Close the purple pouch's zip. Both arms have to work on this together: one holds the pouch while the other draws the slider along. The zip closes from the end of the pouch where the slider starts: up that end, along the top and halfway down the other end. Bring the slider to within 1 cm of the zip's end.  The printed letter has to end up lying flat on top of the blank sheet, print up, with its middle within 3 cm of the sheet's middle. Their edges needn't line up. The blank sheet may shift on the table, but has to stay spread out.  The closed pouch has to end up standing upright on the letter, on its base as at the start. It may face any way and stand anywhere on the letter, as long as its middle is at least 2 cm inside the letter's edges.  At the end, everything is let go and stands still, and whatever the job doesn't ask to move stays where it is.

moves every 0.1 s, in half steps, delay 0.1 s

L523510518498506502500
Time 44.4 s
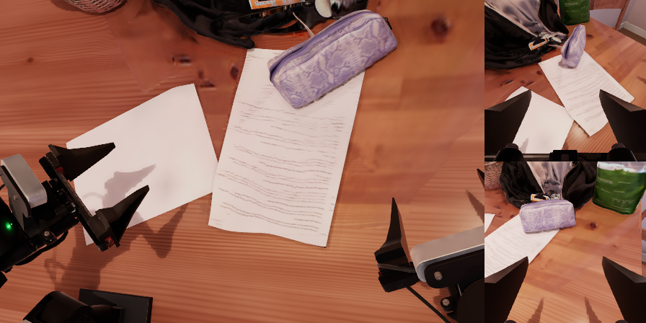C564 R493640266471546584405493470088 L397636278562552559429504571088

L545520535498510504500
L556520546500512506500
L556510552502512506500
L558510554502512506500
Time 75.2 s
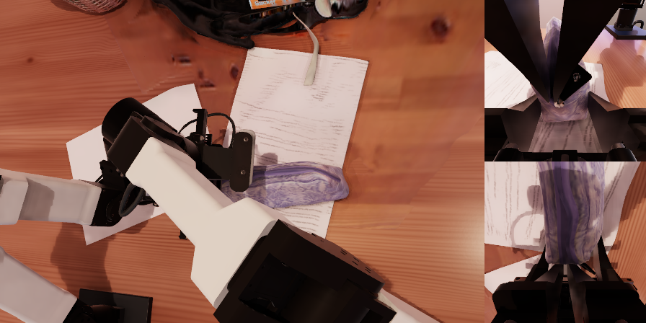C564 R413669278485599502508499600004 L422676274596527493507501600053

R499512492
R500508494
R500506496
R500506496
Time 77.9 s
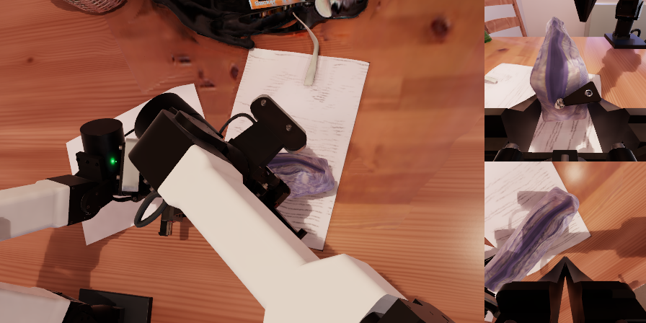C564 R446649266500600495428503569000 L418665276596527496505500600053

R552498498524428498500 L410480525496462502490
R518522501530422504500 L406484529496462502490
R492536505535420509500 L402488531496462502490
R487534509539420511500 L402488529496462502490
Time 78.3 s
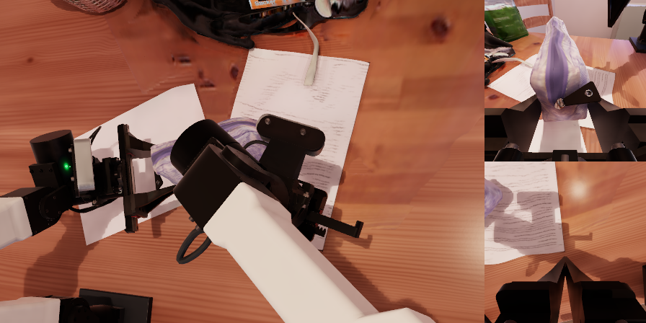C564 R455653261501600503405500531000 L400660282594528519480501598053

R485532511539422513500 L402484529496462502490
R483530511539422513500 L402482531498462502490
R481530509539422513500 L402482531498462502490
R481528509539420513500 L402482533498462502490
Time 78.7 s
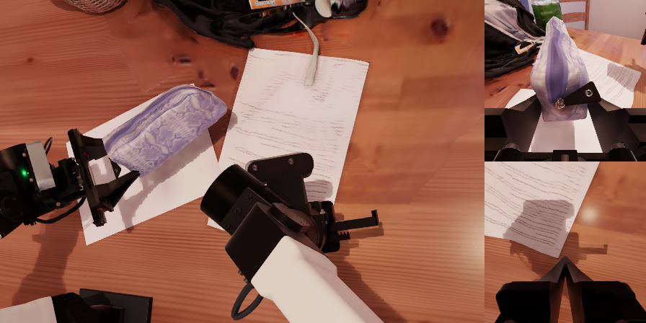C564 R454664258490598516402493483000 L381658288585531543454502589053

R479528510537420515500 L400482535498462502490
R475526508537420517500 L398484536498460502490
R472526506537422517500 L398484536498460502490
R473524508537422517500 L397482538496460502490
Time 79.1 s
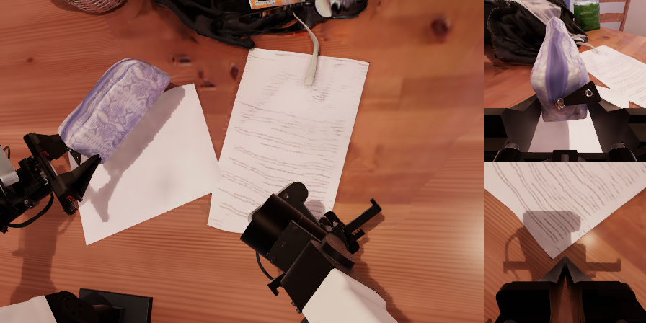C564 R454675255475595521422493437000 L362655295571532563433501575053

R475502516529450514500 L395482540498458502490
R478482522521476510500 L395482538498458502490
R482474521515494509500 L434488525498474502490
R487478519511498507500 L471492512500488502490
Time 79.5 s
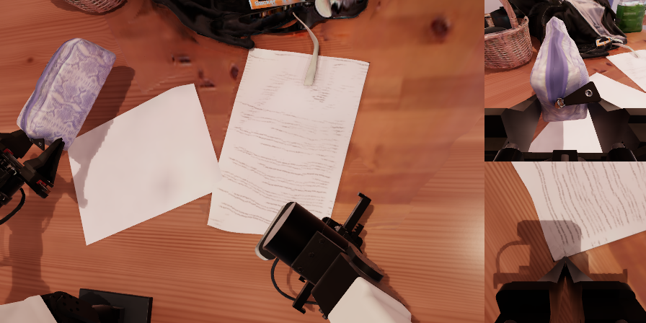C564 R452679254465591521443497418000 L344652301553534578417500556053

R487478519511500507500 L496498504
R487478519511500507500 L496498502
R491482515507500508500
R495488510504502504500
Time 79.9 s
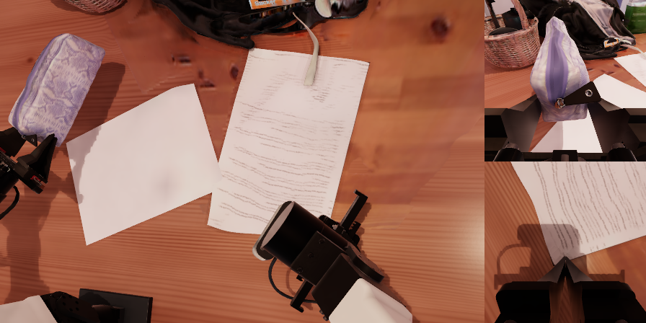C564 R451677255463590523444498417000 L342651302550534580415500553053

R496494504
hold
hold
hold
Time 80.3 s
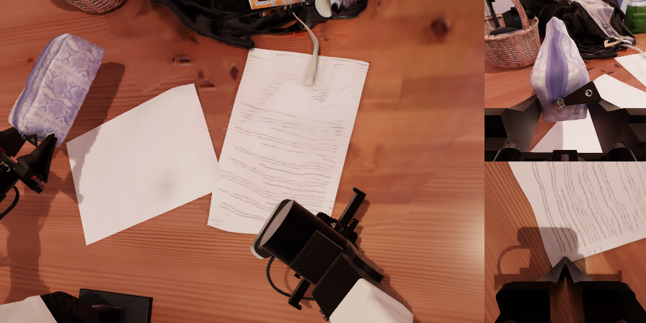C564 R450677256462589525443499418000 L342651302550534580415500553053

R498508500
R496518500
R496524498
R498524498
R503526490
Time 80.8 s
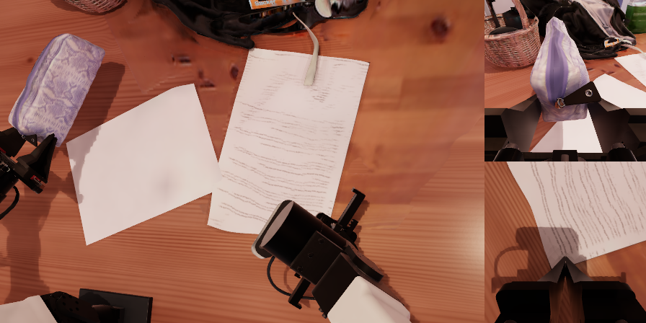C564 R450679256462589525443499418000 L342651302550534580415500553053

R508528479
R502518478
R494508478
R492510477
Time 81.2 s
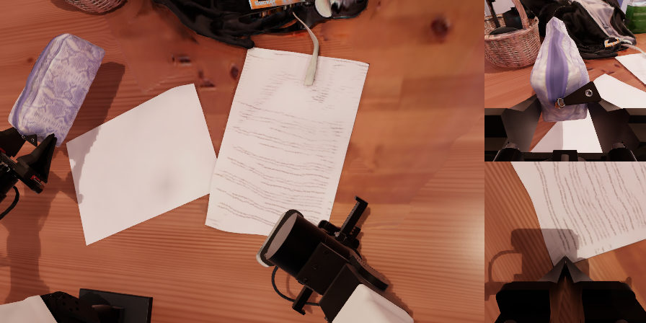C564 R449682254461588527443500418000 L342651302550534580415500553053

R490510477
R473510482498496498500
R455510485496492498500
R443510490496492498500
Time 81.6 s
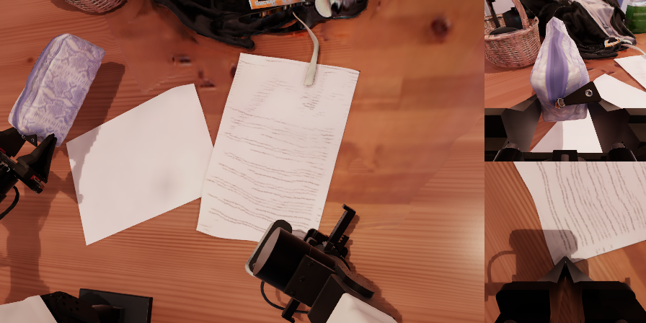C564 R444682252460588527444500417000 L342651302550534580415500553053

R441510492496492498500
R439510492498490498500
R439510492498490498500
R437510495498490498500
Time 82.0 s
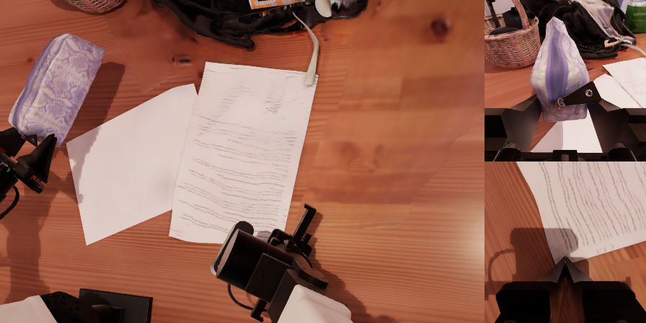C564 R431682251457587524450499414000 L342651302550534580415500553053

R437510495498492498500
R439510494498492496500
R439512492498492496500
R439512494498490496500
